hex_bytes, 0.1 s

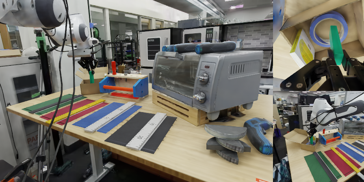R -296 174 1095, 5 95 32, -98 -1 20, 15. Camera 305, -1 28 96, 100 5 0

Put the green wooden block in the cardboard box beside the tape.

8138008378007FC7F1FFF
